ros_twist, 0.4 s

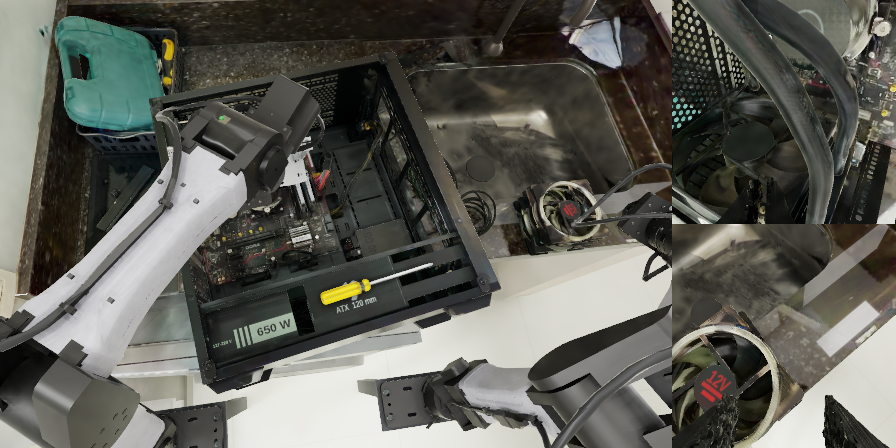R 234 -577 169, 53 -40 -75, -65 -76 -5, 43. L 361 80 190, 45 30 -84, -86 -12 -50, 6. Camera 60 -2 739, 34 -12 -93, -13 -99 8

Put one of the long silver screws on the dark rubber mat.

right_twist: {linear: {x: 0.000, y: 0.000, z: 0.000}, angular: {x: 0.00, y: 0.00, z: 0.00}}
right_gripper: {position: 0.043}
left_twist: {linear: {x: 0.001, y: 0.001, z: 0.000}, angular: {x: -0.01, y: -0.01, z: 0.01}}
left_gripper: {position: 0.003}
